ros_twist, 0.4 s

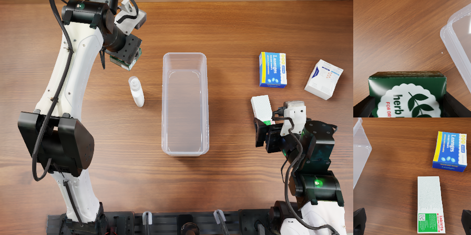R 262 -234 151, 80 14 -59, 13 -99 -6, 91. L 451 155 195, 26 -17 -95, -53 -85 1, 55. Camera 31 27 911, 30 0 -95, -2 -100 0

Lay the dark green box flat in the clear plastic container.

right_twist: {linear: {x: 0.013, y: -0.007, z: -0.024}, angular: {x: -0.05, y: 0.30, z: 0.02}}
right_gripper: {position: 0.090}
left_twist: {linear: {x: -0.097, y: -0.083, z: 0.005}, angular: {x: -0.01, y: 0.00, z: -0.44}}
left_gripper: {position: 0.051}
